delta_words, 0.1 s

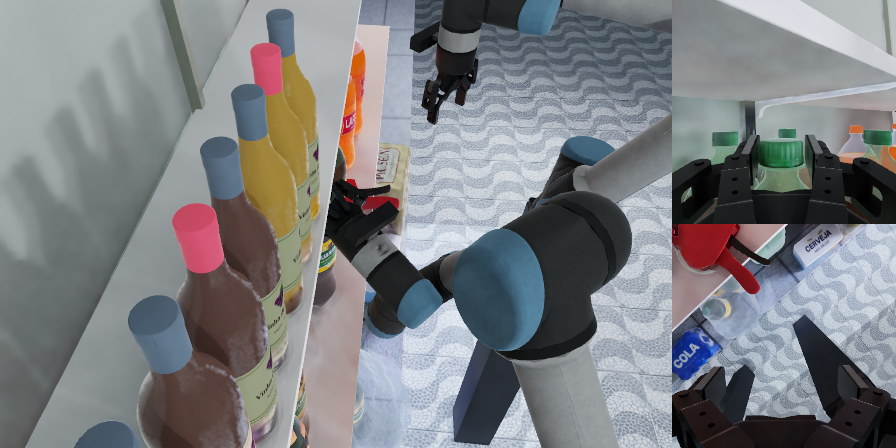R 232 674 955, 2 100 1, 72 -2 69, 85. L -47 650 702, -64 -27 72, 75 0 67, 35. Camera 982, 0 73 68, 100 0 0

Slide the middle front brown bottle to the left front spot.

L left 1 up 1 tipaway 0 close 35
